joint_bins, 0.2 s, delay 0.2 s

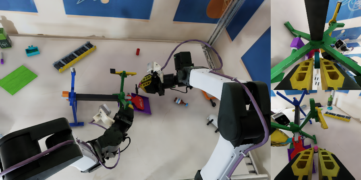R joints 4 112 72 -25 -61 -59, 401 -134 97, 14 88 -45, 98 -18 -5, 8. L joints -64 124 44 74 -38 -83, 307 -76 82, 90 -43 -8, 0 -18 98, 12. Camera -1 -2 699, 53 -14 -84, -8 -99 12

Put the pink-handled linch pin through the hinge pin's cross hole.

129 132 127 135 127 131 0 128 128 128 128 128 128 0
